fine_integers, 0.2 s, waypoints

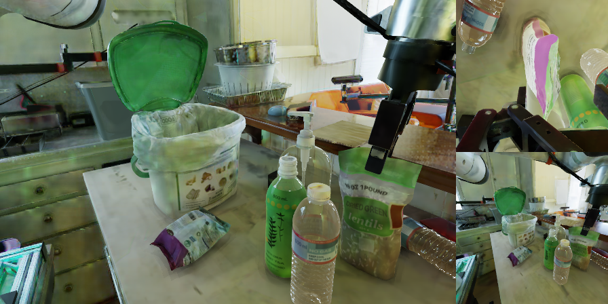R 651 -233 203, -9 13 -99, -88 -48 1, 74. Camera 286 -507 368, 37 87 -34, 91 -41 -4
65075,-23283,20311,-26310,15696,2192,7389

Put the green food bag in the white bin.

64984,-22976,17681,-26081,16097,1955,7469
